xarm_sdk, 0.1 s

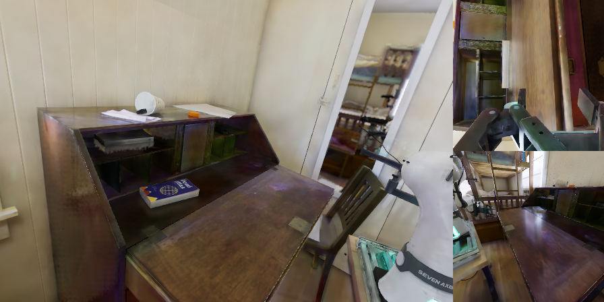R 324 261 -11, 71 -68 -18, -19 6 -98, 61. Camera 349 594 448, 32 -89 -33, -91 -39 16
arm.set_servo_cartesian([323.9, 261.3, -10.7, -100.5, -4.8, -133.0])
arm.set_gripper_position(586)

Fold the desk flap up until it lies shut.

arm.set_servo_cartesian([321.7, 262.0, -25.2, -100.3, -5.9, -133.1])
